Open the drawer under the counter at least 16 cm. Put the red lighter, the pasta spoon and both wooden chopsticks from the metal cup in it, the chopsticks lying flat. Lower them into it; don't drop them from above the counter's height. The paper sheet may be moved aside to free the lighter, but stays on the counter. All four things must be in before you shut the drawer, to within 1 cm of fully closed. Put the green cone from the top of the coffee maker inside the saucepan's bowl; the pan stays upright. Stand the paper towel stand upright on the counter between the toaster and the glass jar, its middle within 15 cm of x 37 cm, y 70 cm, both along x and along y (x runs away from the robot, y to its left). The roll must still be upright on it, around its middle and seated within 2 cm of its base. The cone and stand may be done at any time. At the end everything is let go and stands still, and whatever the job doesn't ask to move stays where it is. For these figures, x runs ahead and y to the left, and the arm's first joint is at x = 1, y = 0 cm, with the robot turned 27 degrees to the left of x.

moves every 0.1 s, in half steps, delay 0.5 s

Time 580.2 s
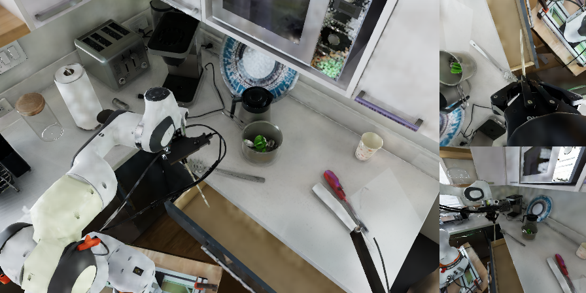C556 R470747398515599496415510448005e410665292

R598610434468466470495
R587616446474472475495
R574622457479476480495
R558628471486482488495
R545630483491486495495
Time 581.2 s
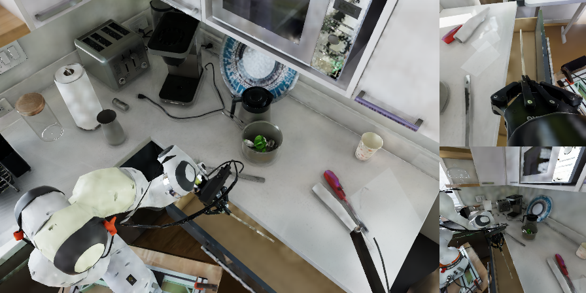C556 R509784364561573468444511418005e416662310

R526626511505500507495
R527630509504500509495
R526632507504500509495
R523624508504500509495
R520616508503500506495
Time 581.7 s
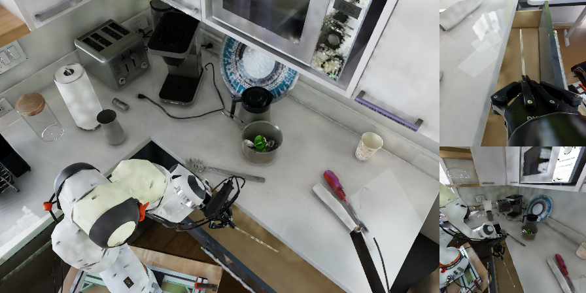C556 R514803359564570468447510416005e432663324

R514596512503500506495
R509578514503500506495
R506554514503500506495
R506536514502500505495
R505524512502500505515
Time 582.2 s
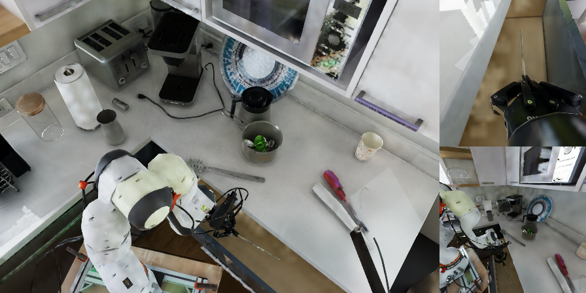C556 R518822357564571469447511416005e448670336

R503518511502500505515
R502518510502500505514
R500518509502500505505
R498518508
R499514506
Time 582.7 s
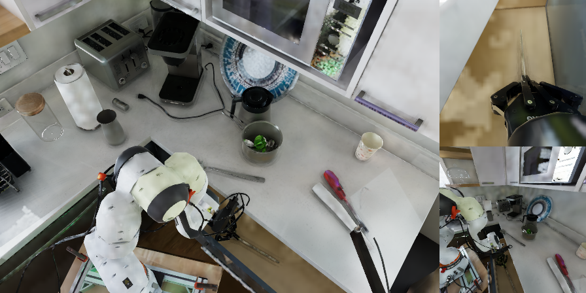C556 R519831358563571469447510416006e456676342

R499508506
R500502504
R498498504
R497496501
R497496501
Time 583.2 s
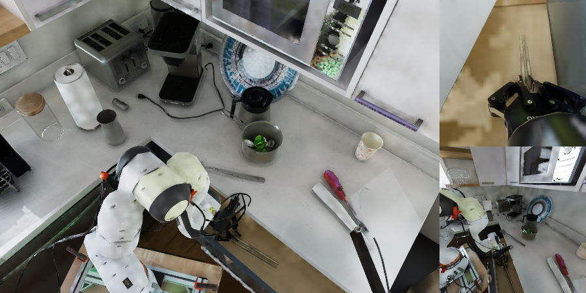C556 R519833358562573469446510416020e457677343

R498496499
R499496497
R499496497
R499496497
R499496497
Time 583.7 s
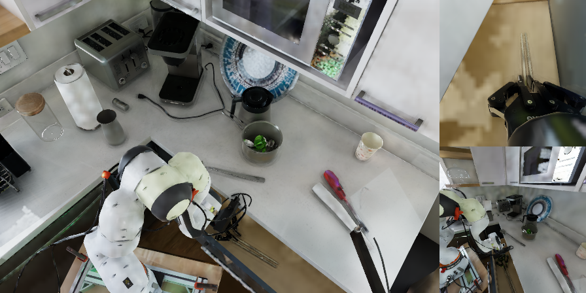C556 R519834359561573470446510416020e458678344

R499496497
R499496497
R499496497
R498496499
R498496499
R498496499
R498496499
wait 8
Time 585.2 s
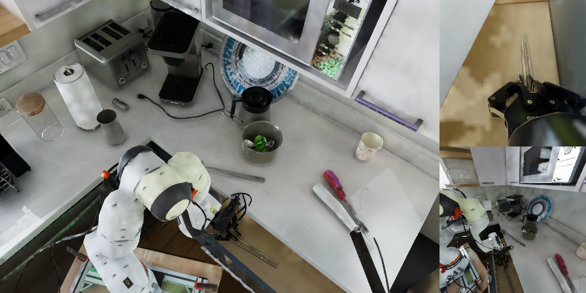C556 R519833359561573470446510416020e458677344

R500474500
R500446500
R500416500
R500396500
R496384500
R495380497
R493362496
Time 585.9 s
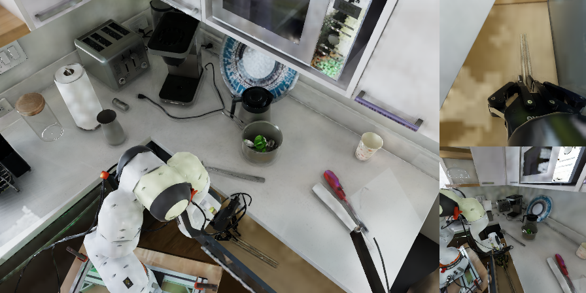C556 R519833359561573469446510416020e457677343

R494348495
R488334510504494502500
R483326520503492504500
R469338556502484510520
R457354586501476516520
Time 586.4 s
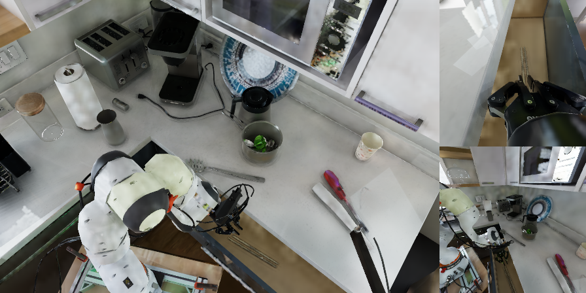C556 R520814360561573468446509417020e443668331

R452390622501470521517
R457418647499468524508
R466450665496468525500
R473472678495470527500
R482492669493474526500
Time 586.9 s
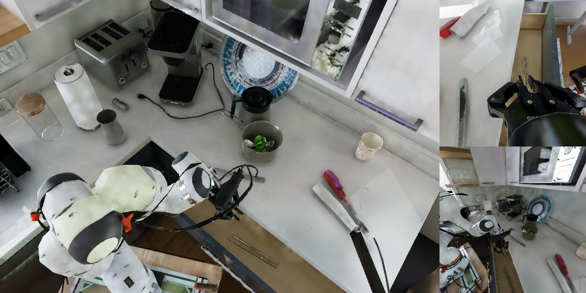C556 R518785366558577473449509414028e423661314

R491504660492478523500
R500512629491484518500
R505514602491488513500
R510514566491494509500
R512512538493498505500
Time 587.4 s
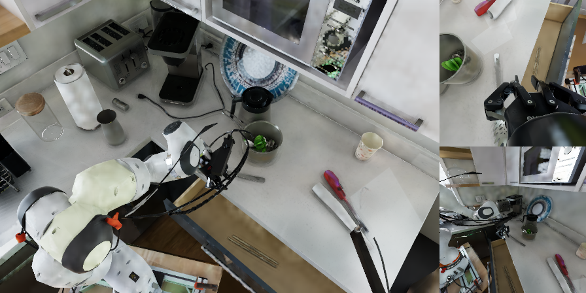C556 R507770393550586489468506405040e418662309

R514510521494500503500
R511508513495502502500
R511508510495502502500
R511508510495502502500
R511508510
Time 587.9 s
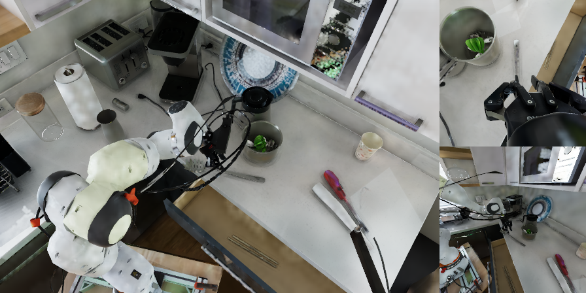C556 R504770412542590493478503402040e425662320

R507508508
R503504506
hold
hold
R499498497
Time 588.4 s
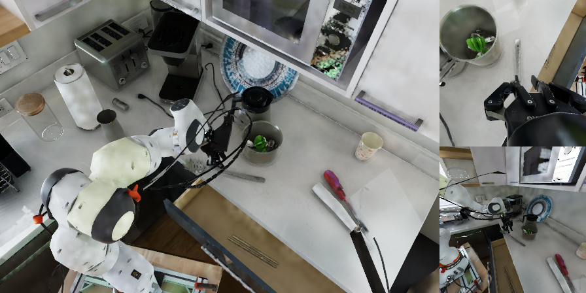C556 R504770413541591492479501402040e426662322

R500498496
R500498496
R500498496
R500498496
R500498496
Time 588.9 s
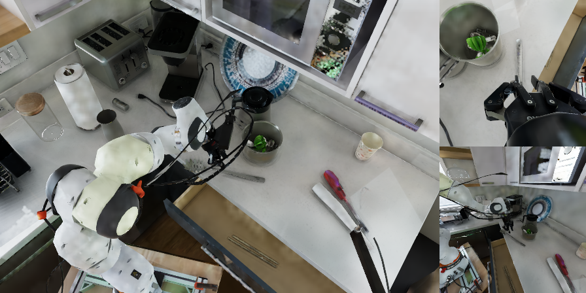C556 R505771415541591490478500402040e428663325

R500498496
R500498496
R497498496
R497498496
R496500498
R497500496
R497502496
R497502496
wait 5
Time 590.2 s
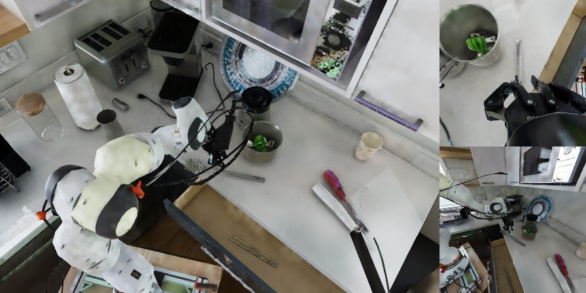C556 R505771415541591491478500402040e428663324

R500534504
R499566506
R499602511
R503626515
R507614517
R510592516
R511556517
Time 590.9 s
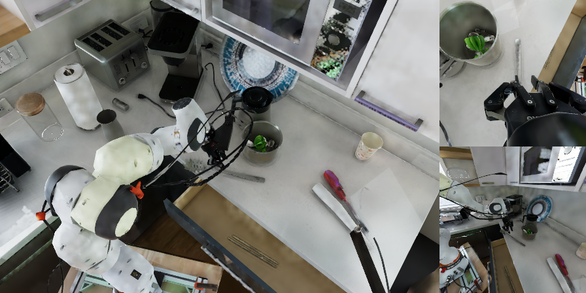C556 R505772414540591490478499402040e428663325

R511528517
R512512515503500495460
R512506515503500495460
R512506515503500495463
R510508514503500495473
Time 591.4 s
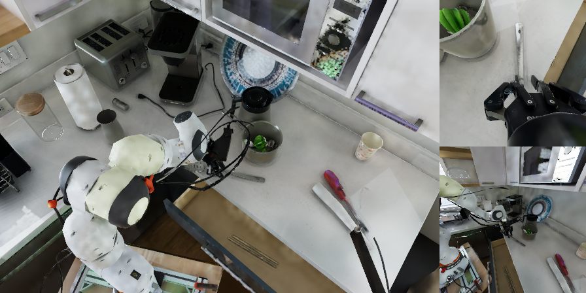C556 R503790414539591490479498402040e433665331

R510508512502500496483
R508508511501500498490
R503484504500500500490
R499460497500500500490
R494432481
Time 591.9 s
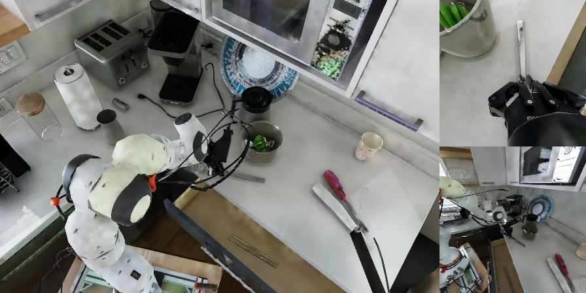C556 R503791414540591490479499402018e434665333

R487406464
R484402453
R479410449
R475440453
R476464460495498504490
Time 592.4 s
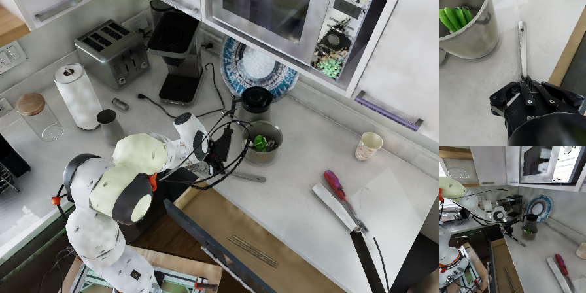C556 R505790416542590491479501402011e434665333

R476482467495498506490
R478488473495498506490
R479488475496498507490
R481486476497498505490
R483486480
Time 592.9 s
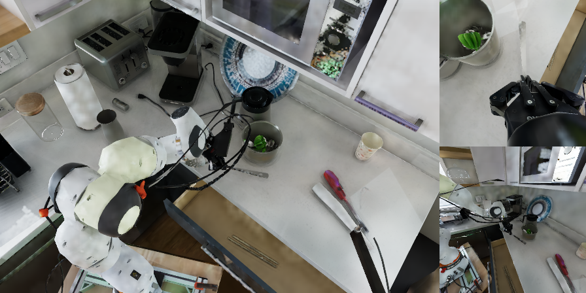C556 R505778413543590492478502403011e429663326

R487488486
R490492493
R496498498
hold
R503504504
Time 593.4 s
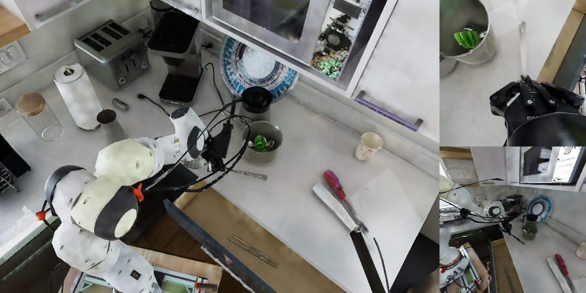C556 R504777411542590491478501402011e427662323

R503504504
R503504504
R503504504
R503504504
R503504504
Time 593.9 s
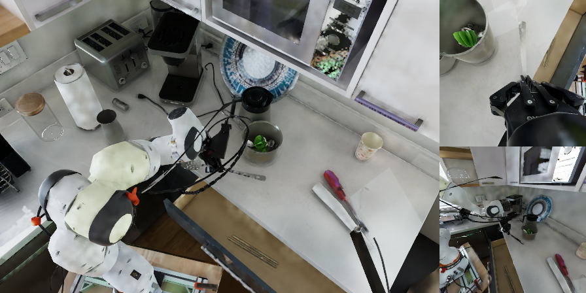C556 R502775409541591491479500402011e426662321

R503502504
R503502504
R503502504
R502500505
R503500506
R503498506
R504498505
R504498505
R503498504
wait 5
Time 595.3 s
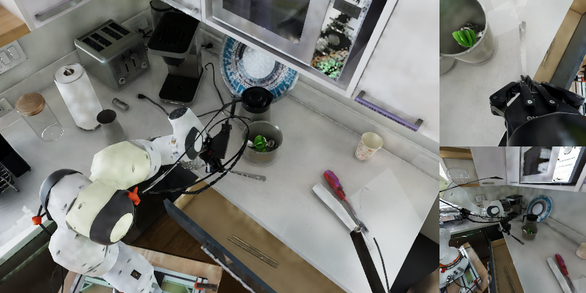C556 R502776409541591491479500402011e426662321

R500502470500508500490
R500504439503518499490
R501508386504534497490
R497508338507544495490
R493518314508548493490
R493528307507548490490
R490556337506540492490
R492582372506530492490
R494602416505518494490
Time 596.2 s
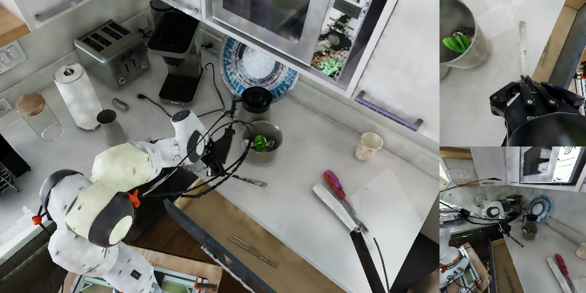C556 R504777405540591489472501404011e426662320

R497612444505510496490
R501616467504506497490
R505620478
R507622483
R506624488
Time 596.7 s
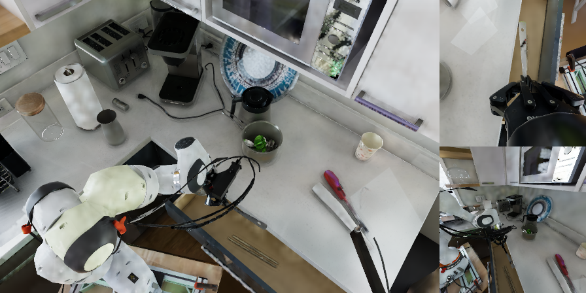C556 R505787375538590480446504416011e421662311

R512622490
R514622494
R515614497
R514608498
R511586501
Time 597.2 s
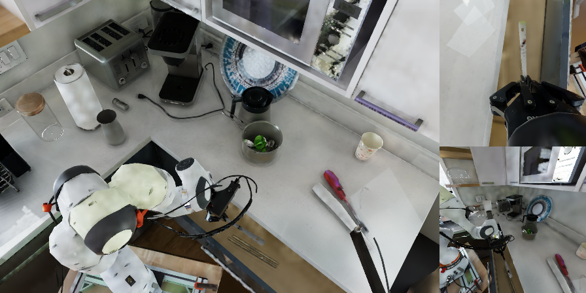C556 R505807368539590480444506417011e431663321

R508566502
R504540505
R502520505
R500506504504500500520
R497504501504500500520
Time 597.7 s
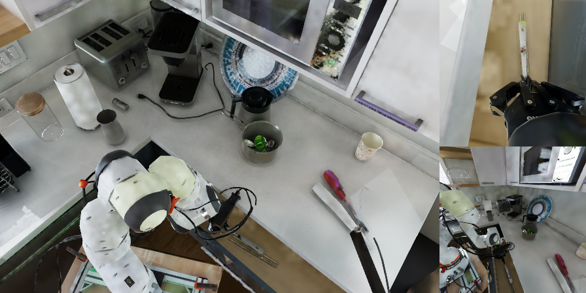C556 R507827366539590479444506418011e448669335

R494504499504500500519
R495504497504500502510
R496502495
R497500496
R497500496
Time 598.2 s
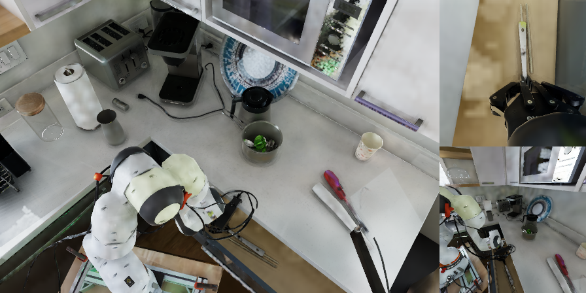C556 R508833367539590479443506418016e454674340

R496500498
R496500498
R496500500
R496500500
R496498500
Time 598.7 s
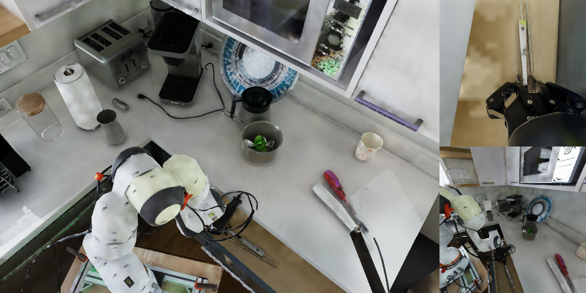C556 R508834367539590481443507418030e454674340

hold
hold
hold
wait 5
R501470498
R501444498
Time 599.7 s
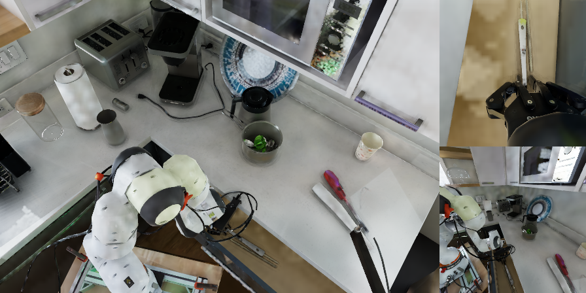C556 R508834367538590481443507418030e454674339

R501412498
R500390496
R498378490
R495372484
R492356485
R492340485
R506332492497502496500
R520330501499502497500
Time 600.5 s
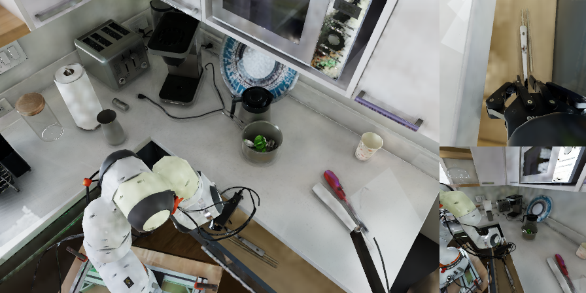C556 R508824369537591482443507418030e447669333

R561360521504508497530
R601390539507512499530
R640428553509516500527
R664456561508518502518
R681482563507520504509
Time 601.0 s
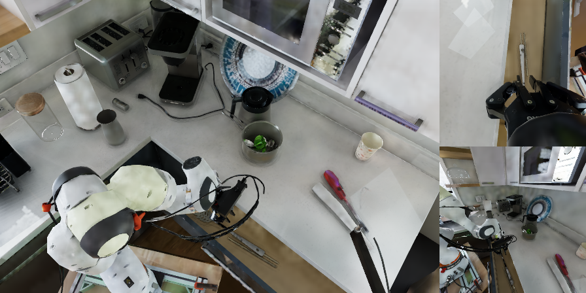C556 R511798368539590481442508419030e428662318

R694498565505522503500
R701510564505522503500
R705516562505520503500
R707522558505520503500
R709524557506520501500
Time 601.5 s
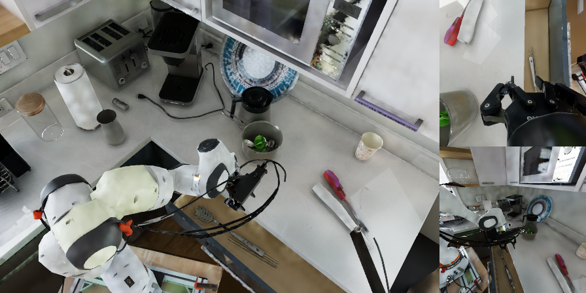C556 R527777373541590485437516424060e424661313

R708528555506520501500
R707530556506520501500
R707532558506520501500
R706532560507520499500
R689532561506518501500
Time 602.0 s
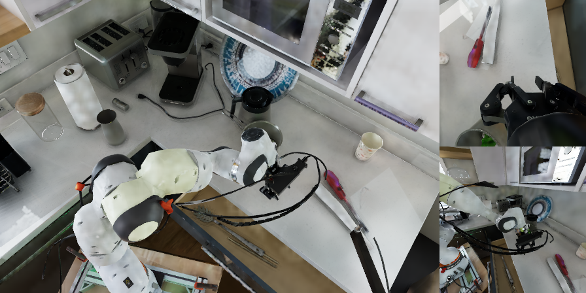C556 R563774382540591487427523436060e447668330

R673534561508514502500
R639532557506510501500
R614522555505506498500
R574512548
R541514542
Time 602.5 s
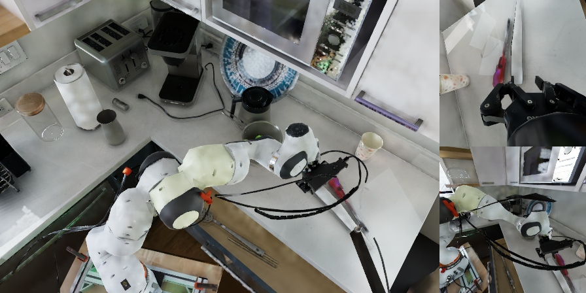C556 R598775387539591488419528449060e469685342

R519516537
R506518532
R501518528
R496518525500496504500
R500514522
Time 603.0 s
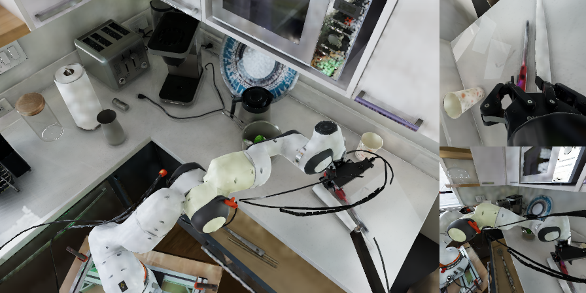C556 R619777391539591488416531456060e485706347

R502502517
R503494511
R502490505
R499492502
R497496501
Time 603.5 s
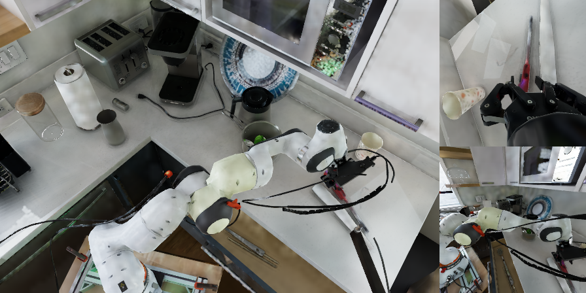C556 R620780394538592488415530456060e487712348

hold
R496500498
R497500496
R497500496
R497500496
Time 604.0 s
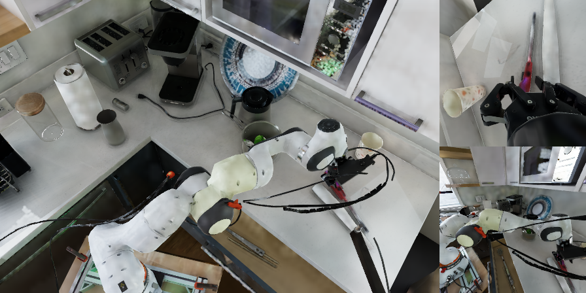C556 R621779395539592489416530455060e488715349

R497500496
R497500496
R497500496
R497500496
R497500496
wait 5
R503514495502502501494
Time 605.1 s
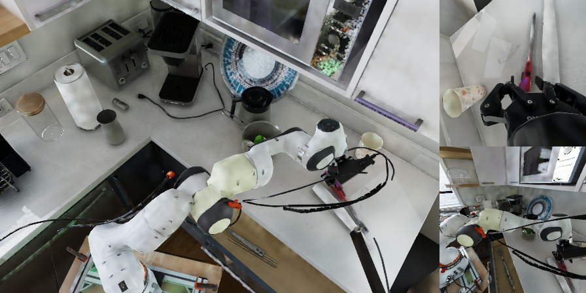C556 R621780395539592489416530455060e488715349

R506530488502502501494
R511546483502500501495
R515554483
R519552490
R520552497
R520548501503498495500
R520546506503498495500
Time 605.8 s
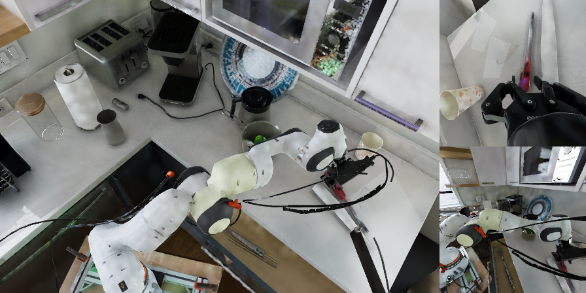C556 R620781395538592488415529455055e488714349

R520532506503500495500
R520522506503500495500
R520516506503500495500
R520518506504500493500
R520522506504500493460
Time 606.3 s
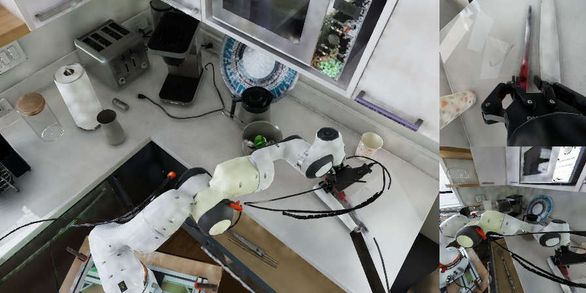C556 R620789392536592488415527455055e489715348

R520526506503500495460
R516524504503500495460e509522500
R516524504503500495460
R515524506503500495468
R515522506502500496471e507520499
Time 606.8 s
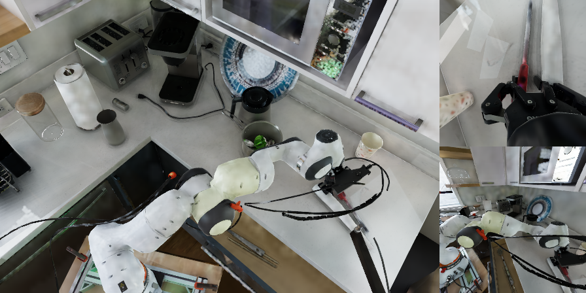C556 R620792392536592488415527455053e489716348

R515522506502500496471
R513522505502500496471
R512496504
R510472503
R496436498
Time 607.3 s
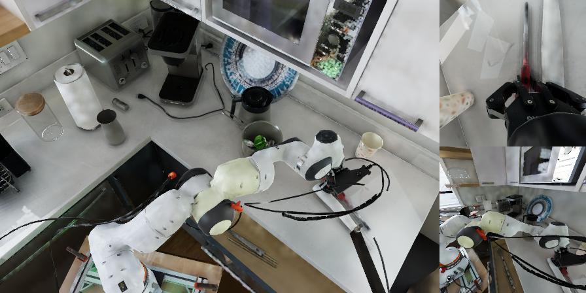C556 R621792392537592488415528455030e489716348

R486402493
R476396490
R469406486
R470440489
R475470492
R483490493
R487496495
R491494495
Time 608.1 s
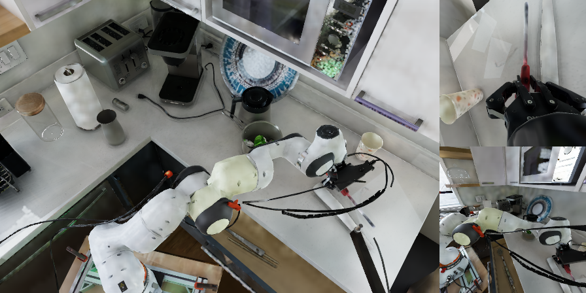C556 R621783392539591489416531456030e487711347

R495490497
R496488498
R496490498
R496496498
hold
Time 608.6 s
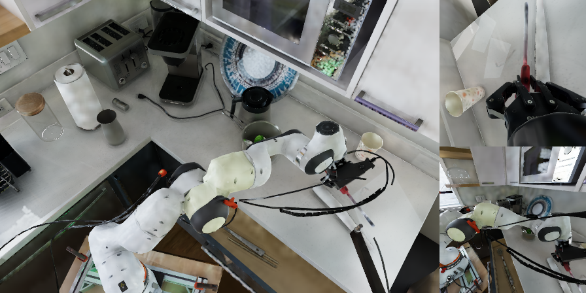C556 R618776391538592490415530456030e485705346

hold
hold
hold
hold
hold
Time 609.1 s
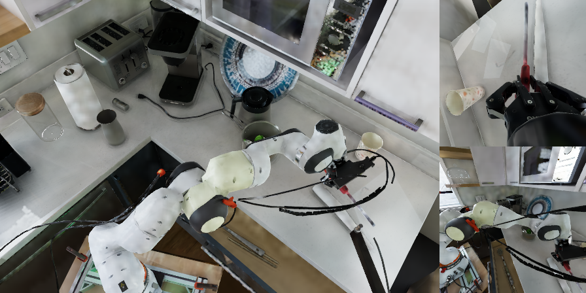C556 R617775390538592489416530455030e484704346

hold
R485498476499496502490
R468496454498490504490
R438492416497480505490
R414488388495472506490
R391486367494466508490
R375488356493464510490
R364492355495464509490
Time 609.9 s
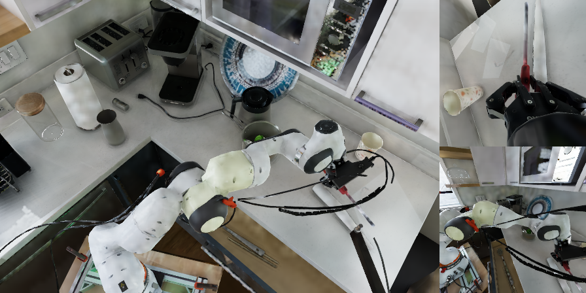C556 R617775390538592488416529454030e484704346

R362496354496466507490
R364502355497468505490
R366504355498472504490
R371510358499476502490
R377512359499478502490
